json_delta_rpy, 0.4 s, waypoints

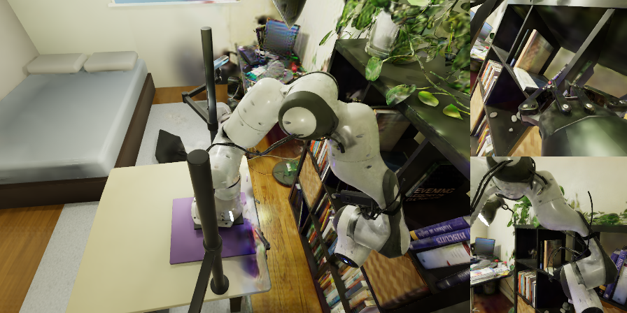R 581 -99 472, 75 66 6, 51 -64 57, 29. Camera -35 -528 1156, 8 69 -72, 99 -12 0

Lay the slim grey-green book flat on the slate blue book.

{"arm": {"position": {"x": 46.1, "y": -43.7, "z": 52.4}, "rotation": {"roll": 18.0, "pitch": 21.0, "yaw": -3.7}, "grip": 0.32}}
